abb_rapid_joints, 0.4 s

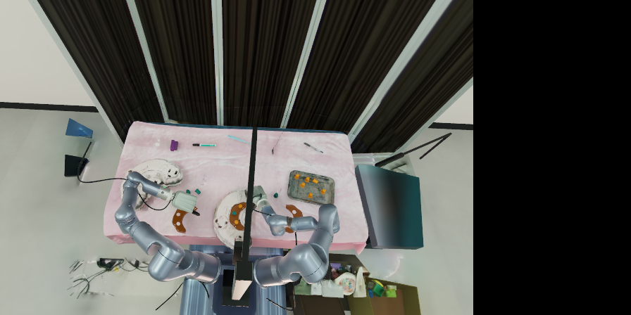R joints 47 -99 28 -110 -13 65 -81, 366 -52 73, -16 45 -88, 94 35 1, 34, tips -21 93 121, -36 124 139, -40 79 98, -50 82 79, -68 78 74. L joints -35 -85 -58 -37 37 -97 139, 289 246 121, -1 0 -100, -31 -95 0, 99, tips -8 63 138, 3 154 140, 15 78 86, 28 81 72, 46 79 68. Camera -146 24 1382, 51 0 -86, 4 -100 3
T_ROB_R: MoveAbsJ [46.9,-98.8,27.6,-109.6,-12.5,65.3,-80.6], vmax, fine, tool0;
T_ROB_R: g_MoveTo 33.5;
T_ROB_R: Set_thumb [-21.0,92.6,121.2];
T_ROB_R: Set_index [-36.5,123.6,139.3];
T_ROB_R: Set_middle [-39.8,78.6,97.7];
T_ROB_R: Set_ring [-50.5,82.4,78.7];
T_ROB_R: Set_little [-68.2,77.9,73.8];
T_ROB_L: MoveAbsJ [-34.5,-85.5,-58.3,-36.5,37.0,-97.0,139.0], vmax, fine, tool0;
T_ROB_L: g_MoveTo 99.4;
T_ROB_L: Set_thumb [-7.8,63.2,138.0];
T_ROB_L: Set_index [3.4,154.3,139.8];
T_ROB_L: Set_middle [14.8,77.6,86.3];
T_ROB_L: Set_ring [27.5,80.6,72.2];
T_ROB_L: Set_little [46.0,78.8,68.2];

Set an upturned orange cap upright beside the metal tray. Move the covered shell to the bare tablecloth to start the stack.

T_ROB_R: MoveAbsJ [39.8,-92.7,28.8,-107.7,-14.8,58.8,-75.7], vmax, fine, tool0;
T_ROB_R: g_MoveTo 31.6;
T_ROB_L: g_MoveTo 103.0;
T_ROB_L: Set_thumb [-7.9,64.0,137.8];
T_ROB_L: Set_index [3.4,153.8,140.0];
T_ROB_L: Set_middle [14.8,77.6,86.2];
